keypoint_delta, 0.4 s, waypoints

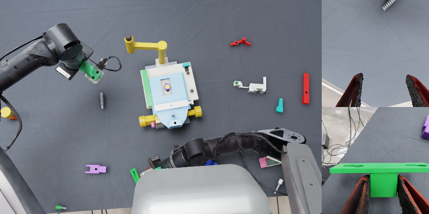R -53 996 9, -73 58 -37, -44 1 90, 27. L -257 807 351, -15 98 17, -59 5 -81, 51. Camera 1035, 0 97 26, 100 0 0

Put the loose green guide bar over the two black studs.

R514432554497502515529514466 L500500500503500504497500496
